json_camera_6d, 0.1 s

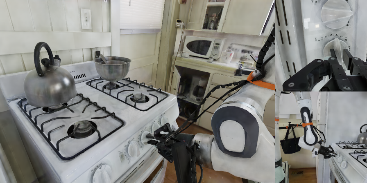R 49 175 522, -73 6 68, -20 -97 -12, 19. Camera 330, 4 -90 -42
{"arm": {"position": [0.049, 0.175, 0.522], "rotation": [-0.653, 0.228, -0.722, -0.202, -0.971, -0.125], "gripper": 0.019}}

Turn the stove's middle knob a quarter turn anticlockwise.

{"arm": {"position": [0.050, 0.175, 0.524], "rotation": [-0.649, 0.278, -0.709, -0.238, -0.958, -0.157], "gripper": 0.000}}
